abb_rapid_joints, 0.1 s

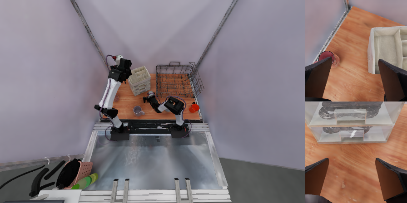R joints 51 114 42 66 25 2, 360 28 85, 89 44 -11, 44 -90 0, 86. L joints -26 100 128 -65 -46 -25, 406 233 392, 80 41 -44, 42 -90 -8, 86. Camera -164 3 936, 47 -4 -88, -4 -100 2
T_ROB_R: MoveAbsJ [51.0,114.4,42.4,65.9,24.5,2.2], vmax, fine, tool0;
T_ROB_R: g_MoveTo 86.1;
T_ROB_L: MoveAbsJ [-25.6,100.4,127.6,-65.2,-46.3,-24.6], vmax, fine, tool0;
T_ROB_L: g_MoveTo 86.0;

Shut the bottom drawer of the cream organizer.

T_ROB_R: g_MoveTo 86.3;
T_ROB_L: MoveAbsJ [-25.7,102.0,125.3,-65.4,-43.9,-31.4], vmax, fine, tool0;
T_ROB_L: g_MoveTo 86.2;
